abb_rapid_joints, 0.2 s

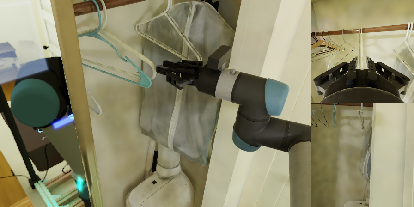R joints -244 -105 107 -183 -9 1, 477 -122 908, 96 29 1, 29 -96 0, 30. Camera 31 297 1202, 63 -54 -56, -65 -76 0
MoveAbsJ [-244.2,-105.1,107.1,-182.9,-8.7,0.9], vmax, fine, tool0;
g_MoveTo 29.6;

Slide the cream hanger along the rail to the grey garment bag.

MoveAbsJ [-240.0,-102.5,105.4,-183.6,-11.9,0.6], vmax, fine, tool0;
g_MoveTo 29.7;
